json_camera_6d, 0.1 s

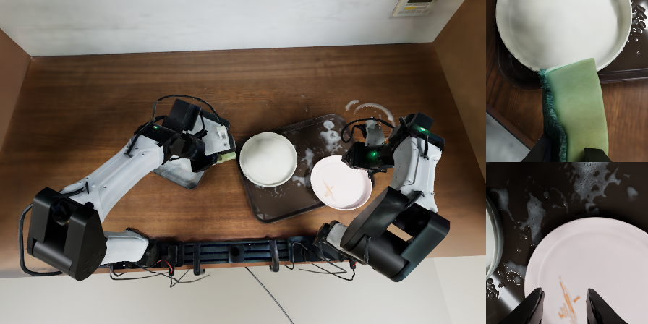R 304 -6 777, -30 7 95, 95 16 28, 29. L -68 -12 777, 56 19 81, 22 90 -37, 18. Camera 843, -1 -36 -93
{"right": {"position": [0.304, -0.006, 0.777], "rotation": [0.137, -0.984, 0.115, 0.945, 0.165, 0.282], "gripper": 0.029}, "left": {"position": [-0.068, -0.012, 0.777], "rotation": [0.801, -0.381, -0.462, 0.220, 0.904, -0.366], "gripper": 0.018}}

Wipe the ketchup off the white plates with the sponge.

{"right": {"position": [0.346, 0.004, 0.759], "rotation": [0.174, -0.977, 0.120, 0.957, 0.197, 0.215], "gripper": 0.029}, "left": {"position": [-0.068, -0.011, 0.777], "rotation": [0.801, -0.381, -0.462, 0.220, 0.905, -0.365], "gripper": 0.011}}
